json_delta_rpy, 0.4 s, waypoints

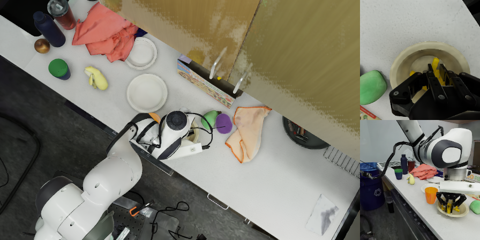R 496 -199 21, -1 -1 -100, -56 83 -1, 21. Camera 295 -286 1460, 19 7 -98, 36 -93 0

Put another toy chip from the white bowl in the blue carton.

{"arm": {"position": {"x": 5.7, "y": -0.6, "z": 84.9}, "rotation": {"roll": 0.4, "pitch": 0.2, "yaw": 0.1}, "grip": 0.00}}
